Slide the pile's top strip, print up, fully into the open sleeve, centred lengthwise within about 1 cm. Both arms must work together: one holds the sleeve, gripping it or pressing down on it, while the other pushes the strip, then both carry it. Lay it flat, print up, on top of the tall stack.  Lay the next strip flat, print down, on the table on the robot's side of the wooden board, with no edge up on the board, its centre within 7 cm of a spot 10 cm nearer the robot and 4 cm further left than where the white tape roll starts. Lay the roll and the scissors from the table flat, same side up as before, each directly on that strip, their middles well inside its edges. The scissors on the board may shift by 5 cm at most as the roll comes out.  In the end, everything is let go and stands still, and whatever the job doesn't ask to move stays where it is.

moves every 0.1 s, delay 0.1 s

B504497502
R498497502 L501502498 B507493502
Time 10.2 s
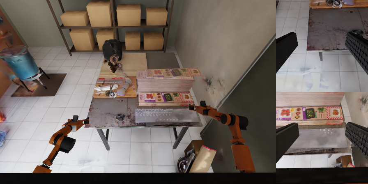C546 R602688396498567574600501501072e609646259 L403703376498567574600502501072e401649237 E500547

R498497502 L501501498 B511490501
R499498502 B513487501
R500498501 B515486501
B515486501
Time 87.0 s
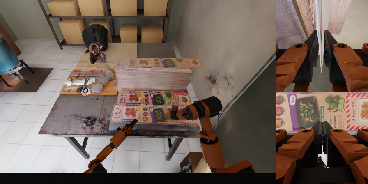C548 R547665348503587549600499496001e581647268 L497689358564501577502400500007e399654240 E500547

R503498493502501500505
R502499494501500500505
R502499495501500500505
R502499495501500500505
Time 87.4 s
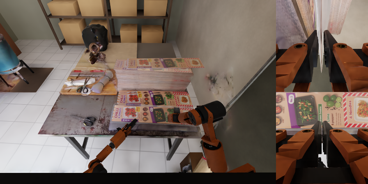C548 R548665346503586551600499495001e582648266 L497689358564501577502400500007e399654240 E500547

R502499495501500500505
R502498496501500500505
R502499498501500500505
R501500499500500500505
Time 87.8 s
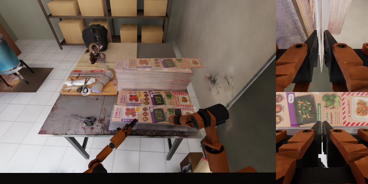C548 R549664344503585552600499495001e583649264 L497689358564501577502400500007e399654240 E500547

R500500499500500500505
R500499500500500500505
R500499500500500500505
R506503499503504506535
R512507497505507513535
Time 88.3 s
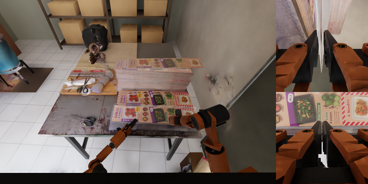C548 R550665345501584554600503493011e585650260 L497689358564501577502400500007e399654240 E500547

R516509495506508514525
R516508496506508514507
R516509495506508514500
R516509495506508514500
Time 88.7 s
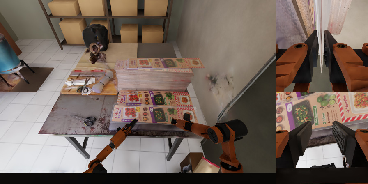C548 R556668343490578562595526482035e593653242 L497689358564501577502400500007e399654240 E500547

R516509495506508514500
R517509495506508515500
R516509495506508515500
R516509495505509514500e508491450
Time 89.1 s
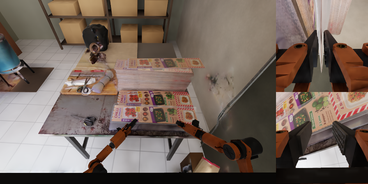C548 R562671342482568571584548475035e601653221 L497689358564501577502400500007e399654240 E500547

R516509495505509514500e505489453
R516509495506508514500
R515508495506508514500
R516508495506508515500
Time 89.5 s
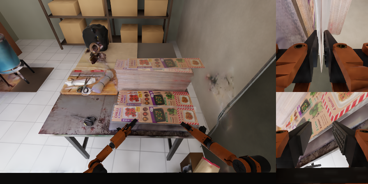C548 R569674341478557579568567470035e606648203 L497689358564501577502400500007e399654240 E500547

R516508495506508515500
R517509495506509514500e508486472
R516508495506509514500e509487477
R516508495506508514500
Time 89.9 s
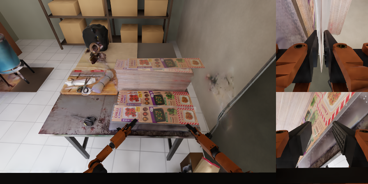C548 R576677339478544587547583470035e612642192 L497689358564501577502400500007e399654240 E500547

R516508496506508514500
R516508496506508515500
R515508496506508515500
R516508496506508514500
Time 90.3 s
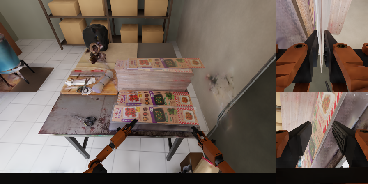C548 R582681337480532593524593473035e622638189 L497689358564501577502400500007e399654240 E500547

R516507498507508512500
R516508500508509511500
R514509504509510508500
R513510508511510505500
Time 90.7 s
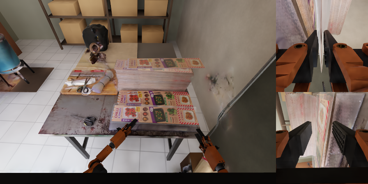C548 R590685337490518598505598482035e628638193 L497689358564501577502400500007e399654240 E500547

R511510512511510503500
R510510514511510500500
R504505509506506500500
R501502511503503500500
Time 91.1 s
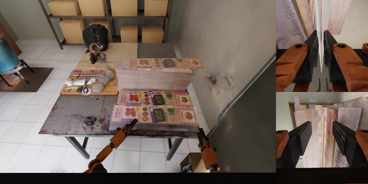C548 R593689342502505600501600495035e622644200 L497689358564501577502400500007e399654240 E500547

R503503513503503500500
R503501513503503501500
R501500510
R500500508
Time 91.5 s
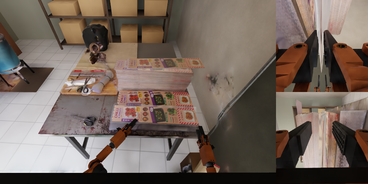C548 R595690346506501600501600499035e619646204 L497689358564501577502400500007e399654240 E500547

R500499507
R500499506
R500500506
R500500506
